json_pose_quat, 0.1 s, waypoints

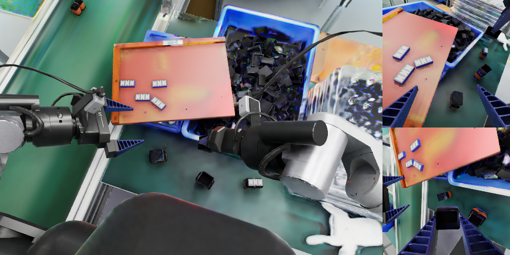R 314 -1 222, 16 59 -79, 14 -81 -57, 42. L 312 199 195, 47 -74 -48, -77 -61 19, 103. Camera 143 -10 835, 30 10 -95, 30 -95 0
{"right": {"position": [0.314, -0.001, 0.222], "rotation": [0.308, -0.945, -0.042, -0.100], "gripper": 0.042}, "left": {"position": [0.312, 0.199, 0.195], "rotation": [0.291, 0.795, -0.331, 0.417], "gripper": 0.103}}

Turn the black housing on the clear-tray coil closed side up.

{"right": {"position": [0.314, -0.002, 0.222], "rotation": [0.307, -0.945, -0.043, -0.102], "gripper": 0.029}, "left": {"position": [0.318, 0.096, 0.192], "rotation": [0.317, 0.738, -0.453, 0.388]}}
